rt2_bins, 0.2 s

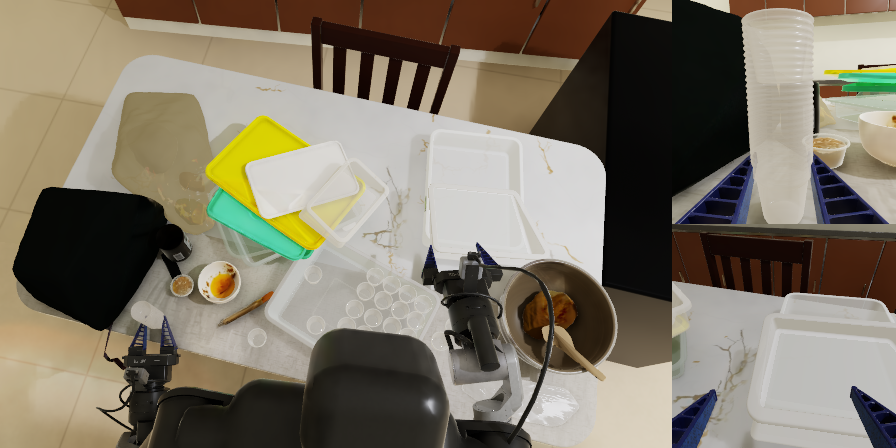R 441 -224 173, 95 14 -28, 16 -99 3, 103. L 232 453 44, 96 11 25, 12 -99 -1, 41. Camera 38 22 1218, 38 2 -92, 10 -99 2

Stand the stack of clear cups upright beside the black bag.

0 128 128 128 128 128 128 0 128 127 128 128 128 128 179
